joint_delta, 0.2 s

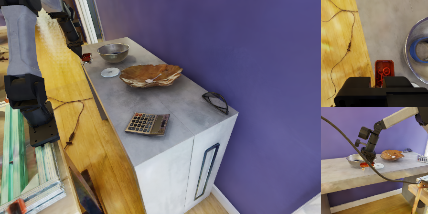R joints 63 132 105 -41 -1 -10, 226 442 89, 16 36 -92, 95 -30 5, 2. Camera 118 -530 433, 41 65 -64, 83 -56 -4

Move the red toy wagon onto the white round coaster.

R483404391576508514498
